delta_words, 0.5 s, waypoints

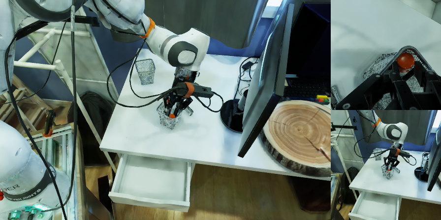R 27 663 510, -28 90 -34, -92 -35 -19, 29. Camera 764, 0 78 62, 100 0 0

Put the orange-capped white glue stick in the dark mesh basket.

R right 0 tipaway 0 close 29
